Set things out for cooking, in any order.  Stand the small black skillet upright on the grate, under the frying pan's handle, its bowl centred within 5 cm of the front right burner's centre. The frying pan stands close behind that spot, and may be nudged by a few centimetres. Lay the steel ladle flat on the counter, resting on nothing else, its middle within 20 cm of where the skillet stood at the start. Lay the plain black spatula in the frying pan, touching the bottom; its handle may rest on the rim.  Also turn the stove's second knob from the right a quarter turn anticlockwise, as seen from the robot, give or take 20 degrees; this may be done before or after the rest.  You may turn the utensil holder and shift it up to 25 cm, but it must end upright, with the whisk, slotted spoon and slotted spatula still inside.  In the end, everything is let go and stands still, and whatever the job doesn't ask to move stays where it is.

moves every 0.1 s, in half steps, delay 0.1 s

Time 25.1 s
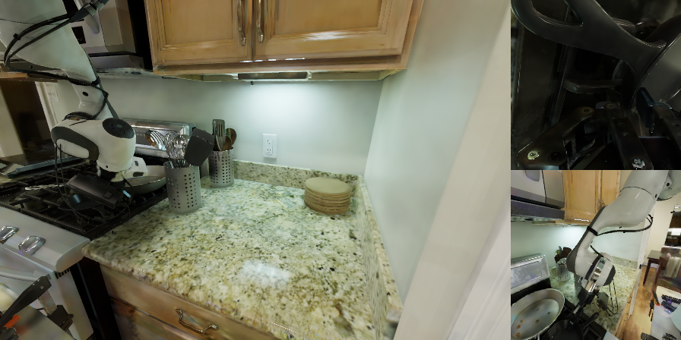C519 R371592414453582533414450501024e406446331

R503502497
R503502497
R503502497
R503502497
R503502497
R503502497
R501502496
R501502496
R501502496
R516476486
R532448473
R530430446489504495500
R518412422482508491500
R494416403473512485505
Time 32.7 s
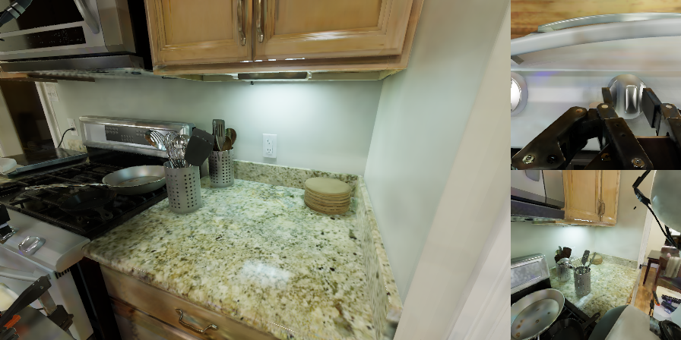C519 R318595376503600506406501535034e382447325

hold
hold
hold
hold
R503498497
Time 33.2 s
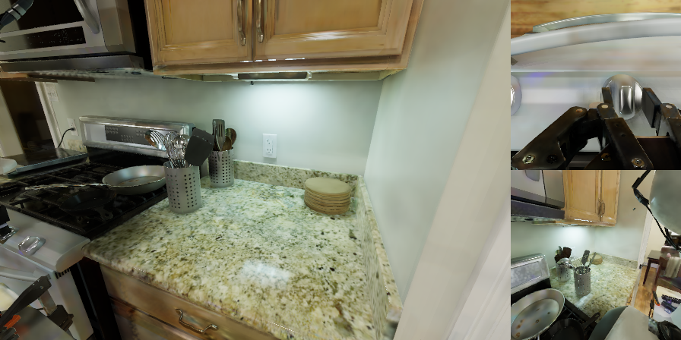C519 R317596376502600507406500535034e381447326

R503498497
R503498497
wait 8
R500498500500500500466
R500498500500500500466
R500500500498500500469
R500500498499500498478
R502500499499500498479
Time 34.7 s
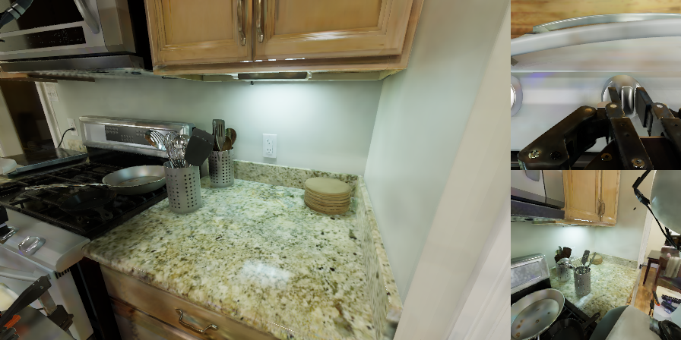C519 R317595376502600507406499535022e382447326

R502500499499500498479
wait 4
R502500499497456495490
R502500499498412493490
R502500500496374491490
R501500502496354491490
R499502504496344491490
R498502508496340491490
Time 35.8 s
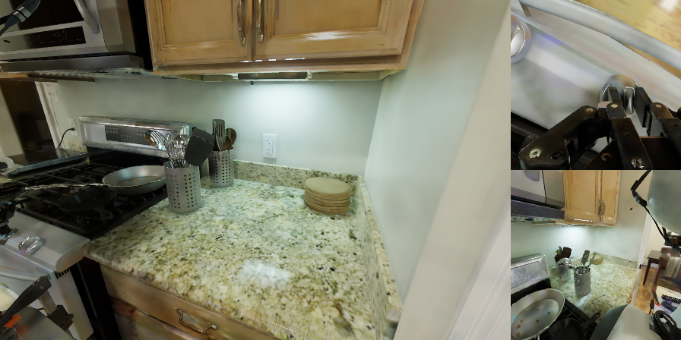C519 R318595375504600506406506467020e384447327

R496502509496342493490
R495504511494344492490
R493504513495390497490
R490504514498434501490
R488506515499468504490
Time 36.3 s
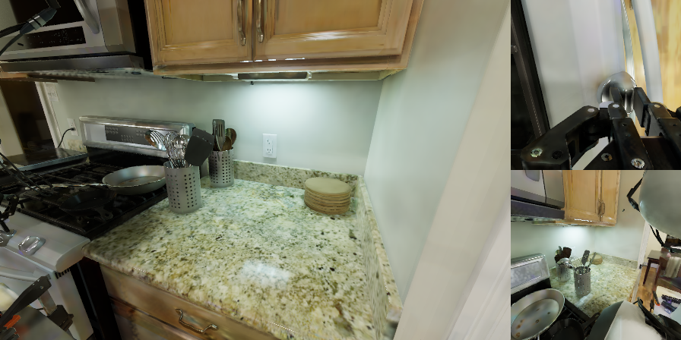C519 R319595374505600506460508409018e388448330

R486506515499484504490
R486506515499490504490
R486506515500492506490
R486506515500494506490
R486506515500498506490
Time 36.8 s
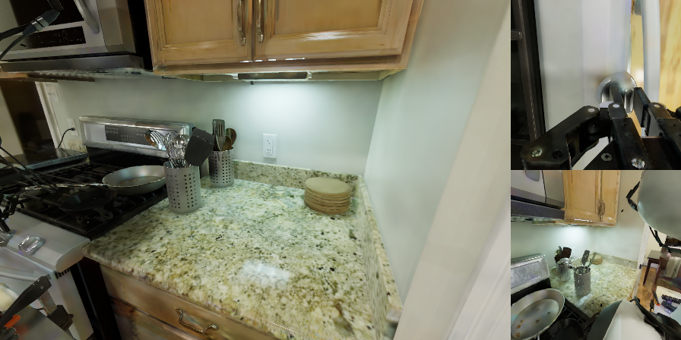C519 R319595374505600506466508406018e389448330

R486506515
R486506515500500506517
R486506515500500506517
R486506515500500506517
R487506511499500506509
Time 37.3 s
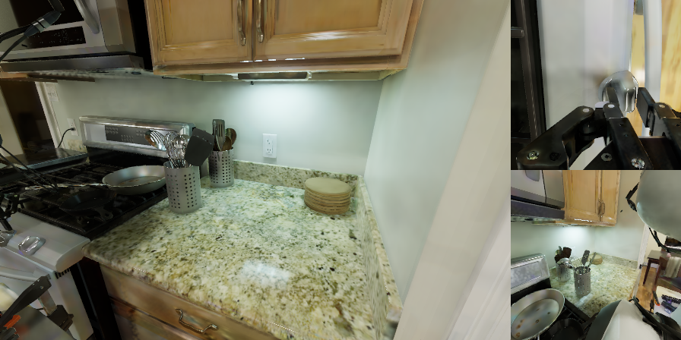C519 R319595376505600507466508406034e389448331

R488506505
R492504500
R495500497
R497498495
R499496498
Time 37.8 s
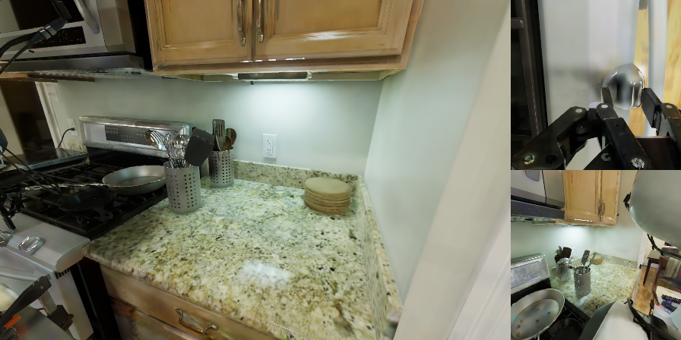C519 R317596377502600506466506406035e389450333

R501496496
R501496496
R502496499
R504498499
R504498499
R504498499
R504498499
R504498499
R504498499
R504498499
R504498499
R504498499
R502498499
R503498497
R503498497
hold
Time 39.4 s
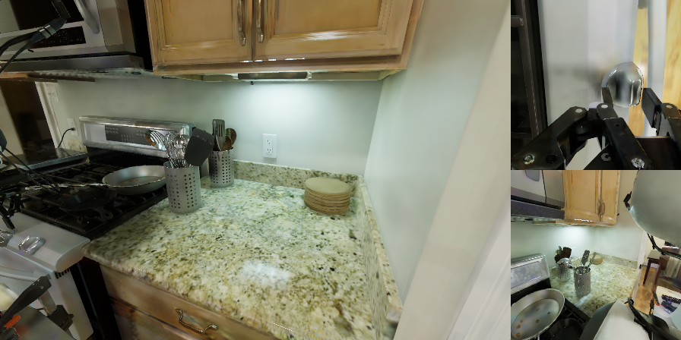C519 R317595376502600506466506406035e389449332

hold
hold
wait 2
R502462500500502500500
R506422500500506500500
R526404496500520500500
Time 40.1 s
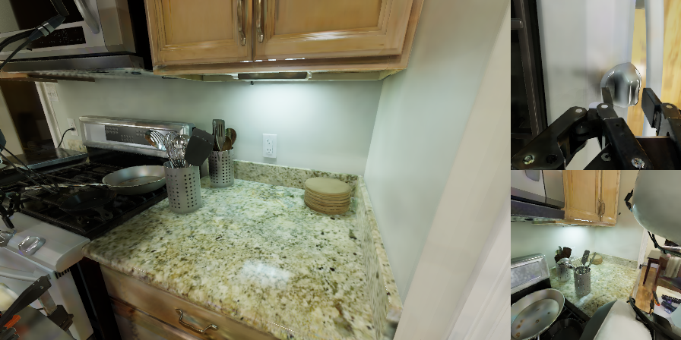C519 R317592376501600505464505407035e390447329

R551402494503534497500
R569416489503544497500
R578430487501550496500
R578438485501554496500
R576442484501556496500
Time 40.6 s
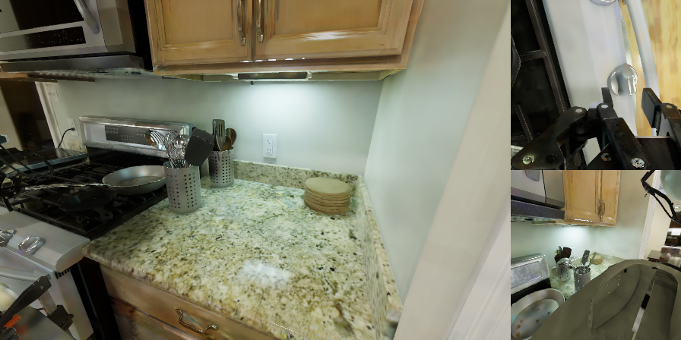C519 R325577376501600504442503419035e394438314

R574442486501558496500
R572442485500558498500
R573442490500558498500
R574444492501558496500
R575446496501558496500
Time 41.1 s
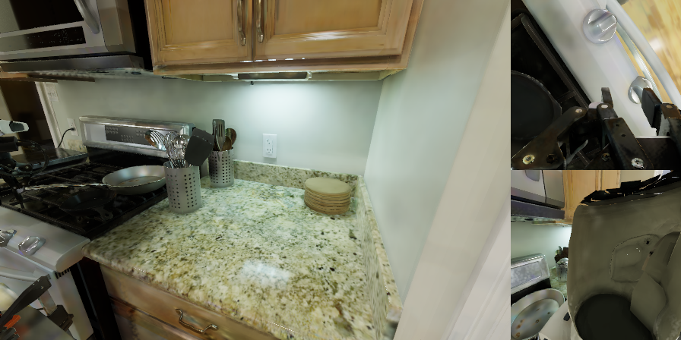C519 R338568374500600502417502445035e394432298

R575448498501558496500
R576450503500558498500
R577454505500558498500
R578456510499558498500
R578458511499558498500
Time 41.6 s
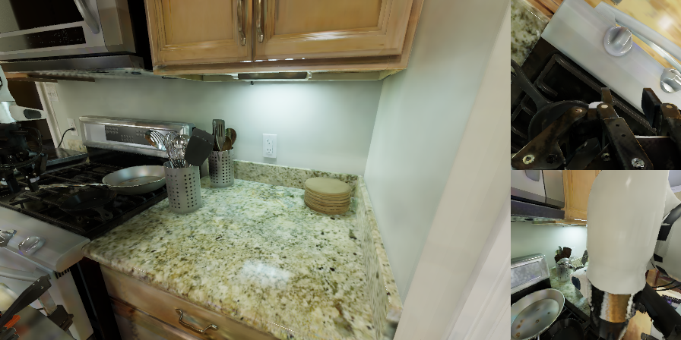C519 R351560375501600502403501477035e394431284

R577460513498558500500
R577462515498558500500
R577464515498558500500
R577466515496558499500
R577466515496558499500
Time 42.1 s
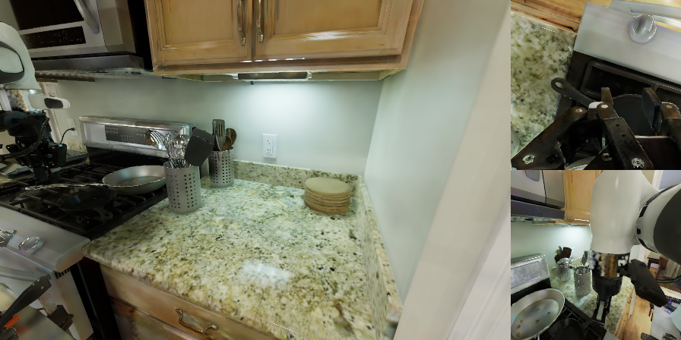C519 R366553379501600502401501513035e393431277

R574466517496558501500
R574466519496558501500
R572464518496558501500
R571464522496558501500
R568464526496558501500
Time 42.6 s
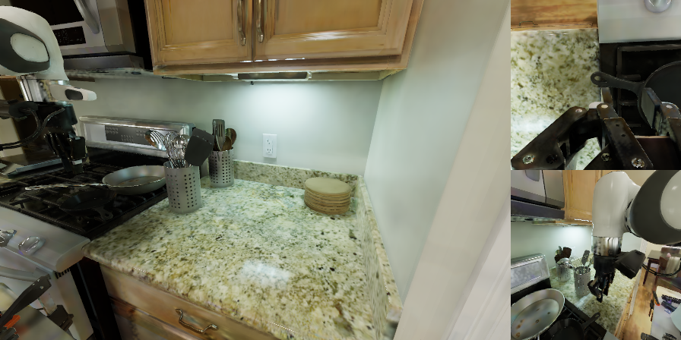C519 R380549382501600502410500544035e393431274

R567466529496558501500
R566468531495558503500
R566470533495558503500
R565472535495558503500
R565474537494558500500
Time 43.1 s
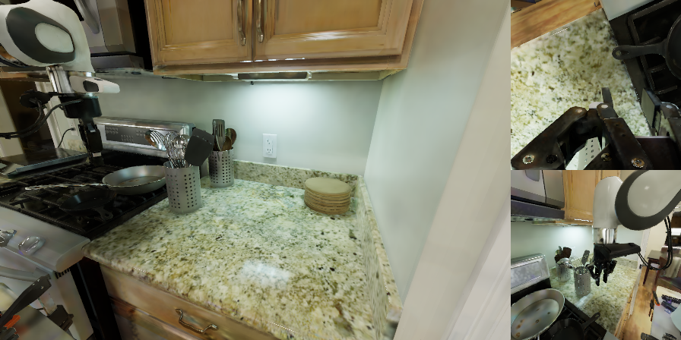C519 R394544386500600503431498573035e392431275

R564478539494556500500
R565482543494556500495
R569486546492556500495
R570488549491558502495
R570488551491558502500
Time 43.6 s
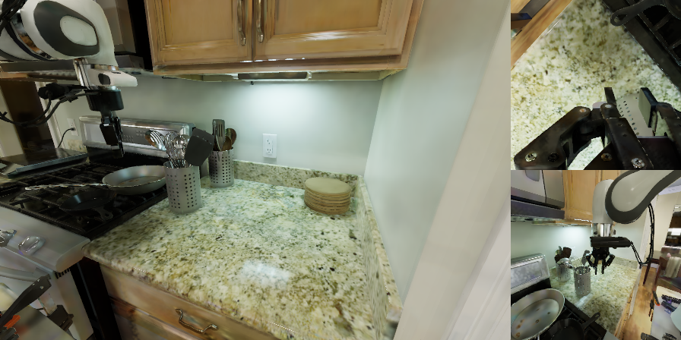C519 R407540392501600504465497593029e393431279

R570490551491558502500
R570490551491556502500
R566492550491554502500
R558492546491548502500
R552494540491540502500
